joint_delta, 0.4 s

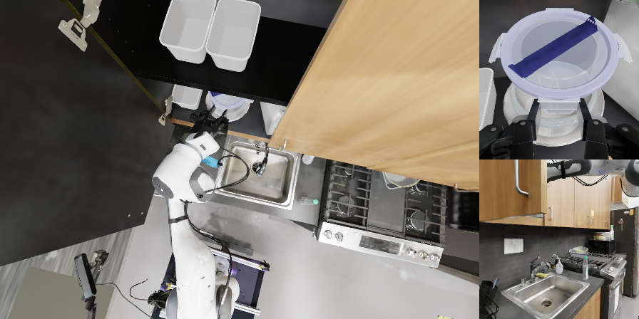R joints 18 2 -2 -82 -38 141 41, 730 145 721, 89 -14 -43, -15 -99 1, 41. Camera 460 -4 1379, 18 5 -98, 27 -96 0

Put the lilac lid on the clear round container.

R500511498510501520500460
